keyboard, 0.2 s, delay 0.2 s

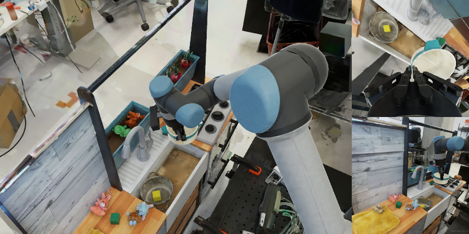R 27 1017 778, 26 96 5, -9 -3 100, 5. Camera 1269, 0 76 65, 100 0 0

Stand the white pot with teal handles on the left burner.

> d13 f4 w43 j1 x5
